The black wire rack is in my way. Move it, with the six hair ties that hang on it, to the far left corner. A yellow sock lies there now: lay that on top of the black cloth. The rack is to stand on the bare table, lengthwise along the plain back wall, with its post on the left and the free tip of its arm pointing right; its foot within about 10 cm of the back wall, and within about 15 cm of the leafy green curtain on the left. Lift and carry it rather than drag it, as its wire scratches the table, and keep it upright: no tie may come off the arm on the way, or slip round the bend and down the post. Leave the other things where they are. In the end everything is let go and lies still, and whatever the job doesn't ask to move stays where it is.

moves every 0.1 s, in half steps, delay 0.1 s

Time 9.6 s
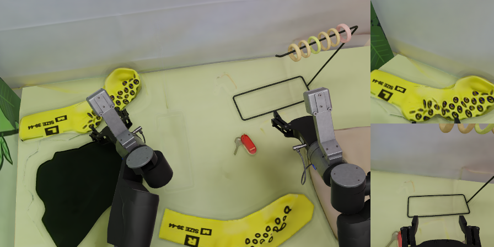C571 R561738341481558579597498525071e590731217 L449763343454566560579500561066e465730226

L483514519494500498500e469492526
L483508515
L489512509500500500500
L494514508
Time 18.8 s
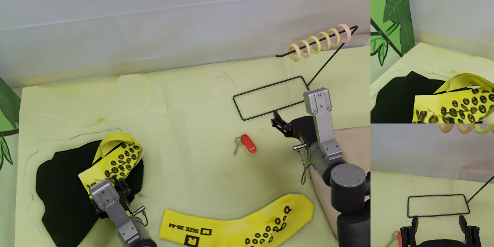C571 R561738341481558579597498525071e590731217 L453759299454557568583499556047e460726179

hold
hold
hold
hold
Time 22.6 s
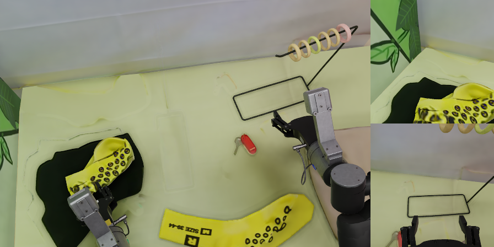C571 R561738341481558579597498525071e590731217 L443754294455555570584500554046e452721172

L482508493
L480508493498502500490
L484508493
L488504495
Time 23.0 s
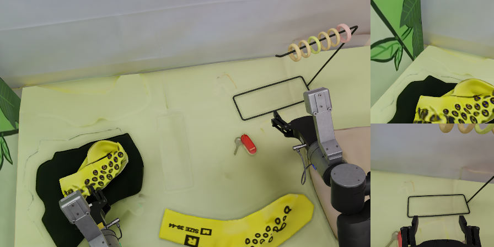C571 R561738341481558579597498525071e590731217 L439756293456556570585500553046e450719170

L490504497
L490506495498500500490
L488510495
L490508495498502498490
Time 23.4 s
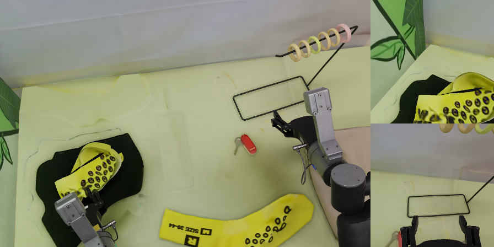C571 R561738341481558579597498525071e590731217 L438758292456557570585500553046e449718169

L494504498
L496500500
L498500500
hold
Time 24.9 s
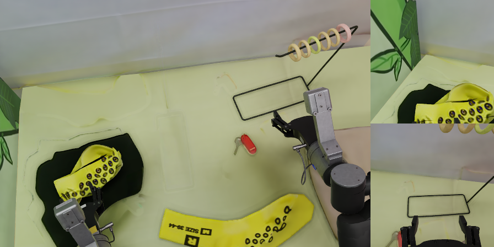C571 R561738341481558579597498525071e590731217 L438750295460545580589500545065e442714166

L515448515521518511500
L513456511518516509500
L510468509514510507505
L506476506510506505505
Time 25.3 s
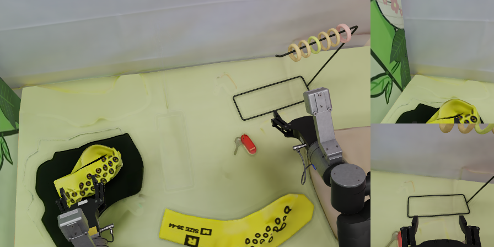C571 R561738341481558579597498525071e590731217 L441740297466531589594500535067e437710165

L506490504504504502500
L502496502
hold
hold
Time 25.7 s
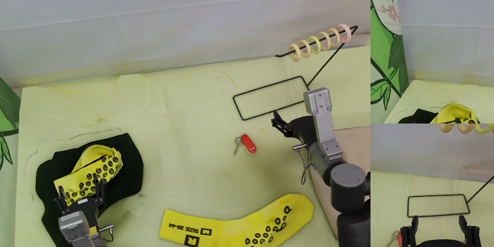C571 R561738341481558579597498525071e588731217 L441739298468530590594501534069e435710165

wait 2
R506498506502506500500
R511496511504512502500
R519490521508520504500
R528488530512528505500
R532486534514532507500
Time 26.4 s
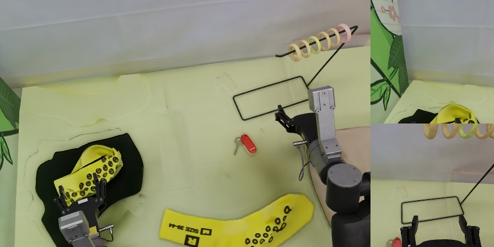C571 R565736345492553584599498511071e582732217 L441739298468529590594501534069e435710165

R534488534514534507500e454504508
R536486536514534507500e461502514
R530486536514534507500
R528486536514532507500
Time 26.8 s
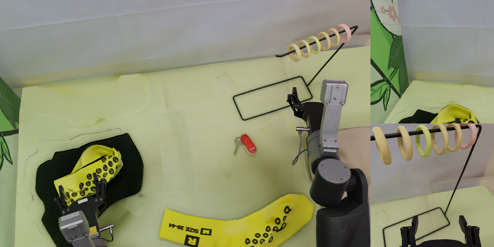C571 R574733352513544589599502485071e573733219 L441739298468529590594501534069e435710165

R520490529512526507500e483500525
R519492523510520505500e505500522
R515492519506516500500
R513494517506514502500
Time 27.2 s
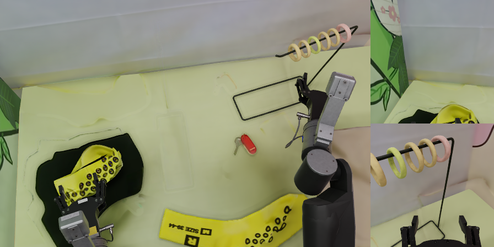C571 R579731357526538588595506469071e569733223 L441739298468529590594501534069e435710165

R507494514506512504500e513500521
R509496513504510502500e527500519
R509492513504508498500
R509494511504508500500
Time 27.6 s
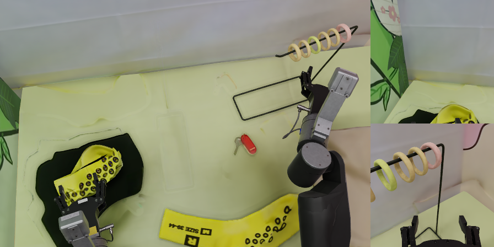C571 R581730360533536587592509462071e571733226 L441739298468529590594501534069e435710165

R507496510504510502500e521498519
R506496508504508502500e533498520
R502494506
hold
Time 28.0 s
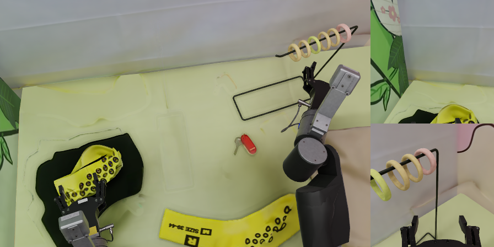C571 R582729361536534587590511458071e573732229 L441739298468529590594501534069e435710165

hold
hold
R503504510
R507508520
R511510527500500498494
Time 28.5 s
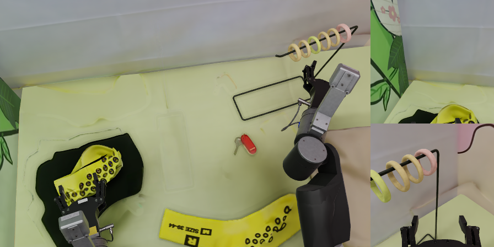C571 R583730363536534587590511458071e575732231 L441739298468529590594501534069e435710165

R515508527500500498494e533494528
R515510527500500500492e536494530
R514506529500500498495
R512508529500502498494
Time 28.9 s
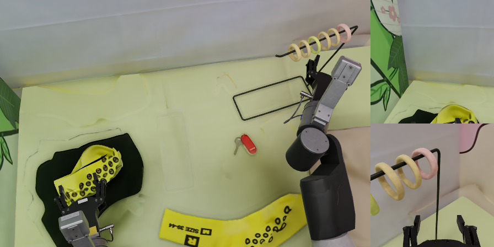C571 R585733368537534586590511458061e579731235 L441739298468529590594501534069e435710165

R510508529
R507506518e517494517
R507504514500500500495e521494515
R507504514500500498495
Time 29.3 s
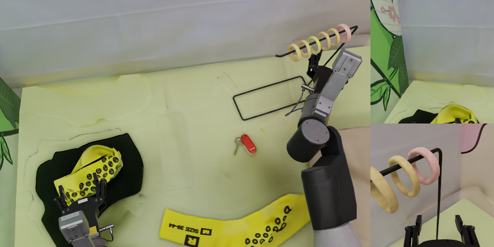C571 R587734373537534586590511457056e580730239 L441739298468529590594501534069e435710165

R507504514
R503502512
R503502512
R503504514
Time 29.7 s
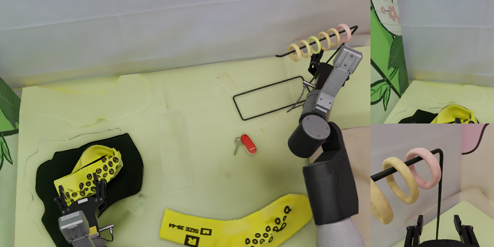C571 R588735375538534586590510457053e582729241 L441739298468529590594501534069e435710165

R505504514
R505502510
R504500504
R502500502
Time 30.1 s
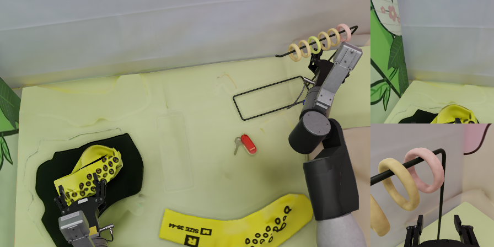C571 R588736377538534586590510457053e582729243 L441739298468529590594501534069e435710165

hold
hold
R500500500500500500460
R502500500500500500460
R500500500500500500460
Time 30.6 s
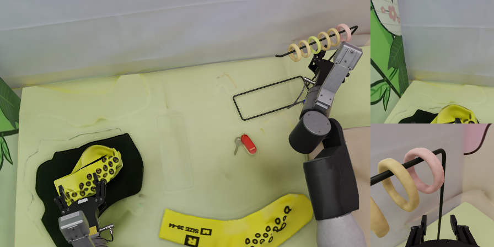C571 R589736377538534586590510457021e582729243 L441739298468529590594501534069e435710165

R500500500500500500479
R500500500500500500495
hold
hold
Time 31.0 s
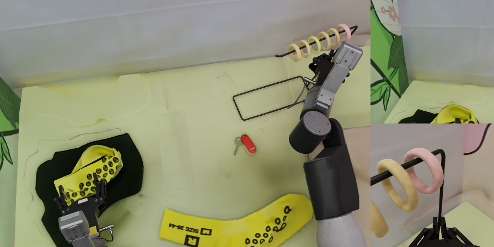C571 R589736377538534586590510457004e582729243 L441739298468529590594501534069e435710165

hold
R500494500
R500488500
R500484500
R500482500
R500482500
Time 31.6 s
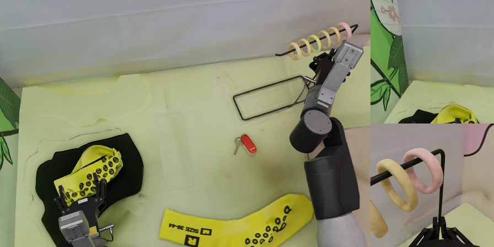C571 R589734377537534586590510457004e582729243 L441739298468529590594501534069e435710165

R502480500
R502480500
R500480502
R500482502
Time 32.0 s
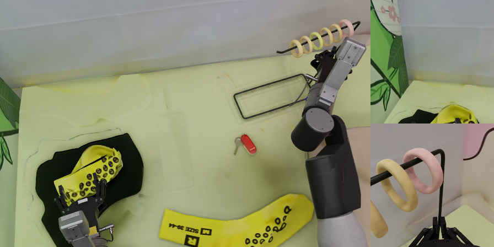C571 R589731377537534586590510457004e582729244 L441739298468529590594501534069e435710165

R500482500e512496507
R500482500e512496507
R500478502
R498480500
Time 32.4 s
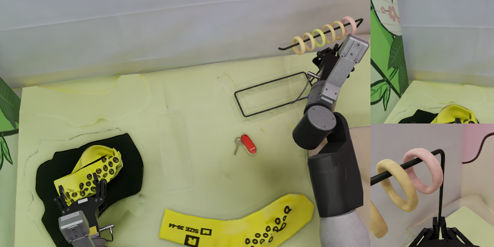C571 R589728377538534586590510457004e583728245 L441739298468529590594501534069e435710165

R498482500
R500488500
R500492500
R500496500
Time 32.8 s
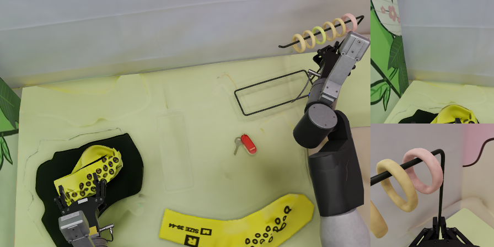C571 R589726377537534586590510457004e583728246 L441739298468529590594501534069e435710165

R500496500
hold
hold
hold
hold
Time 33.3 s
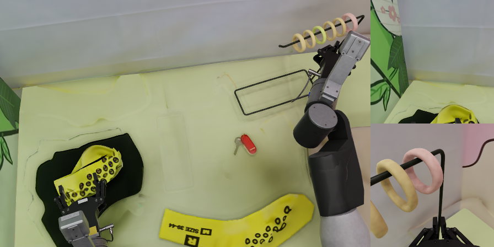C571 R589726377538534586590510457004e583728245 L441739298468529590594501534069e435710165

hold
R490500499500494500497
R480500499500490500497
R462502496498482500497
R448502495498476500497
R438500493500470500497
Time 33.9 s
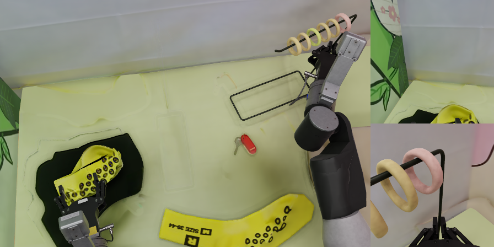C571 R582725377527535590594511468004e585728244 L441739298468529590594501534069e435710165

R428502492500466498497
R454504494500478498497
R454504494500478500497
R436502493500470500497
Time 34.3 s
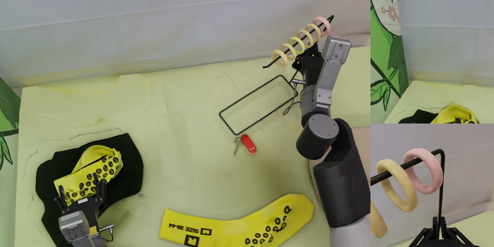C571 R570725376509534594598511487004e590728242 L441739298468529590594501534069e435710165

R450502491500478498497
R452502493500478498497
R434504492500468500497
R452502493500478500497
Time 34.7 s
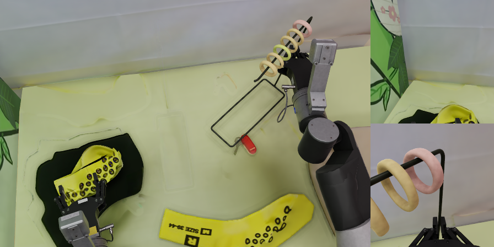C571 R557726374490534593599511507004e594726242 L441739298468529590594501534069e435710165

R454500494500478498497
R432500492500468500497
R452502495500478498497
R456502498500478498497
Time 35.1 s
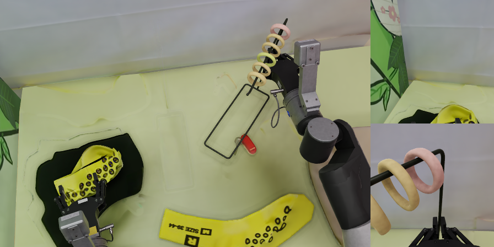C571 R547725373475534591597510523004e598724244 L441739298468529590594501534069e435710165

R436502495500470500497
R454500496500478500497e503494514
R452500495500478500497
R436502495500470500497
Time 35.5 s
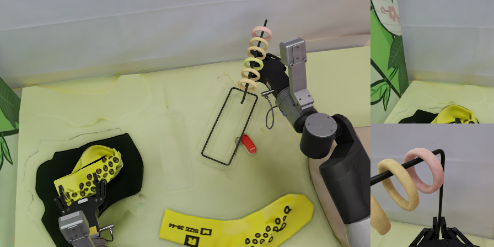C571 R536725372458534584591511541004e600722247 L441739298468529590594501534069e435710165

R454502496500478498497
R456500498500478498497
R436500493500470500497
R454500498500478500497
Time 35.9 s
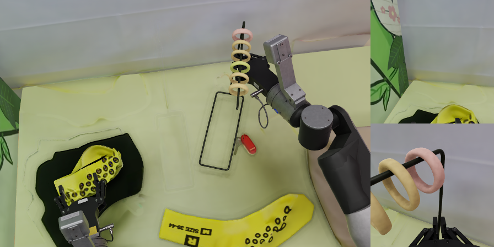C571 R523726370442534574581511558004e601720252 L441739298468529590594501534069e435710165

R454500500500478500497
R438502495500470500497
R454500498500478498497
R458498500502480498497
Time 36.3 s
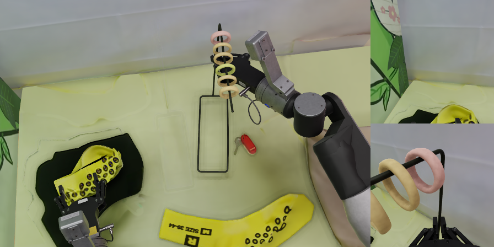C571 R513726369431535563570511571004e600716259 L441739298468529590594501534069e435710165

R448500495500476500497
R452502495500478500497
R466508498500484500497
R474518499500488500497
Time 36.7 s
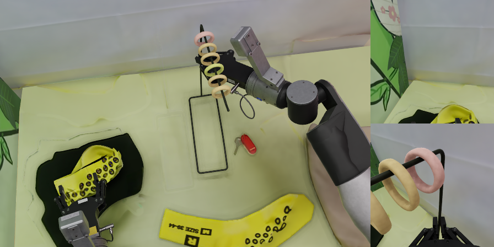C571 R504726368422534552559510580004e598713264 L441739298468529590594501534069e435710165

R480522499500492500497
R484518497500494500497
R486514497500494500497
R490514497
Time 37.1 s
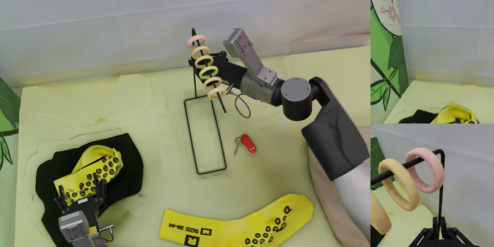C571 R501729368420534548554510583004e596713266 L441739298468529590594501534069e435710165

R494516500
R496518498
R498518496
R498514496
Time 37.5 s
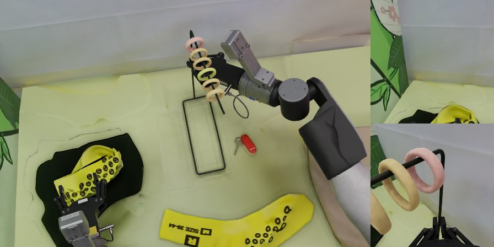C571 R501732368419534548554510583004e595713266 L441739298468529590594501534069e435710165

R496508498
R496504498
R498504498
R498502498
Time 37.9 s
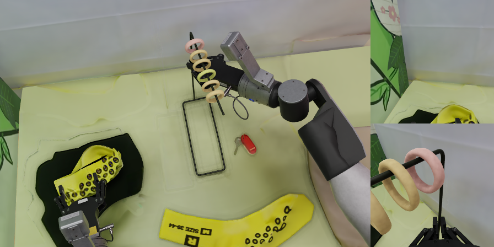C571 R501733368419534548554510584004e595713266 L441739298468529590594501534069e435710165

R498502498
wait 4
R500508500
R500514500
R500512498
R500510498
R500512500
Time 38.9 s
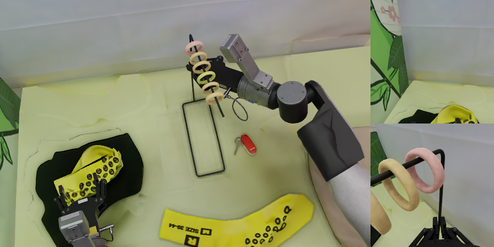C571 R501735368419534548554510584004e595713266 L441739298468529590594501534069e435710165

R500510500
R500512500
R500516500
R500500500
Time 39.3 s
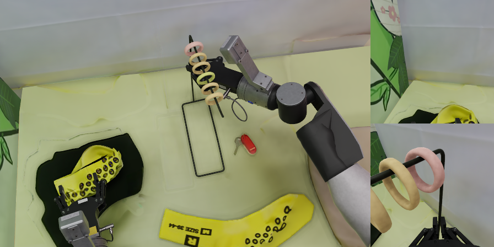C571 R500736368419533548554510584004e595714266 L441739298468529590594501534069e435710165

R500500500500500500497
hold
hold
hold
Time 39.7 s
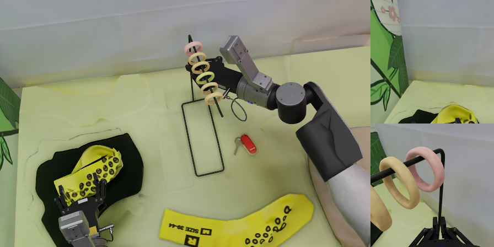C571 R500736368419533548554510584004e594714266 L441739298468529590594501534069e435710165

hold
R500502500500500500522
R500502500500500500522
R500502500500500500517
hold
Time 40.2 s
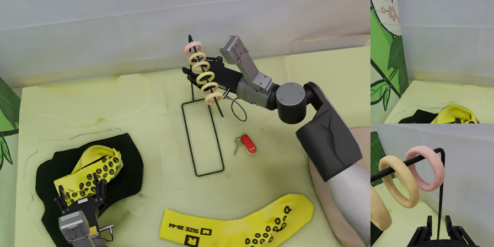C571 R500736368419533548554510584025e595714266 L441739298468529590594501534069e435710165

hold
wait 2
R515494491
R529488484
R549482477500502500513
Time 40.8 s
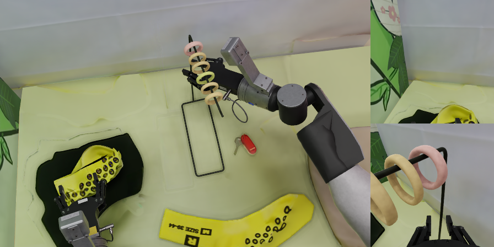C571 R502735366418533548553510584025e597714264 L441739298468529590594501534069e435710165

R562478469500502500513
R558480471500504498508
R558480473500508498508
R562478471500510500507
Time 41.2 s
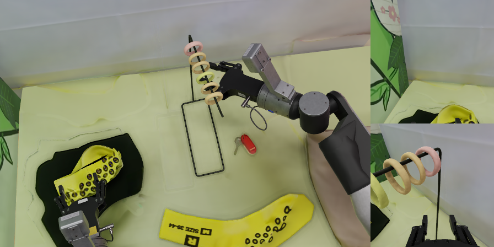C571 R513730360420533550555510583040e607714257 L441739298468529590594501534069e435710165

R566480472500512500500
R545488480500508498500
R537490482500508498500
R539486484500510500500
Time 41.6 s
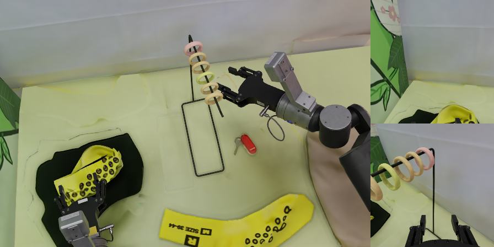C571 R523727355423533555561510579044e614713249 L441739298468529590594501534069e435710165

R539488484500508500500
R533492486500506500500
R527494489500506498500
R518494493
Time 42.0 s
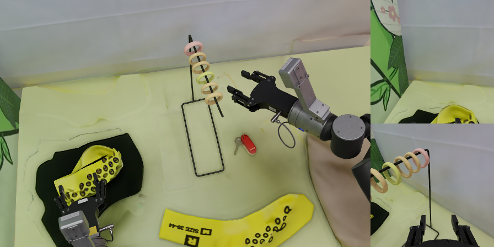C571 R529725352426533558564510576044e618712244 L441739298468529590594501534069e435710165

R514494495500504500506
R516494495500504500506e503504484
R516494495500504500500
R514494495
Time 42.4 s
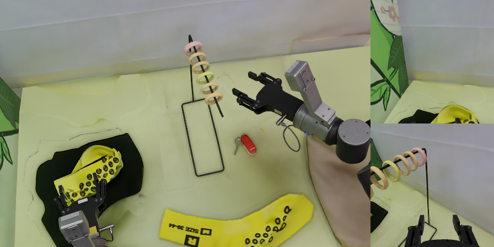C571 R531724351427533560566510574050e619712241 L441739298468529590594501534069e435710165

R514494495500504500500
R512496497
R506496498
R504498500
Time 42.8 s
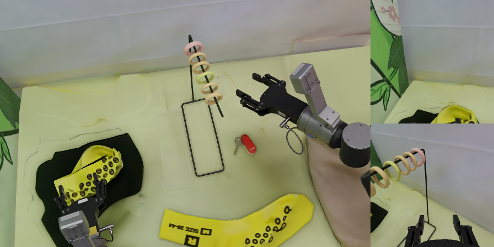C571 R533724350428533561567510574050e620712240 L441739298468529590594501534069e435710165

R504498502
R504498502
R504498502
hold
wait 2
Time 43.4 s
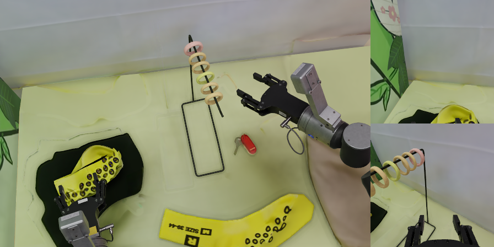C571 R533724350428533561567510573050e620712240 L441739298468529590594501534069e435710165

L511496511500504500500
L523490523502508500500
L538482540504514500500
L545478551502516500500
L540480546502514500500
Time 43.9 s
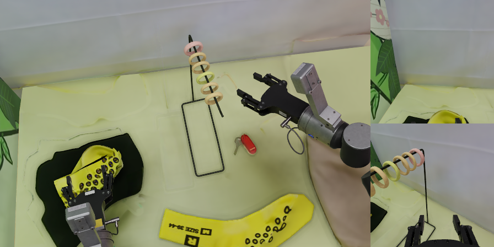C571 R533724350428533561567510573050e620712240 L448736305475529593597501525069e435713170

L542478546504516498500
L545482551502518498500
L547480553502518500500
L528486536502512500500
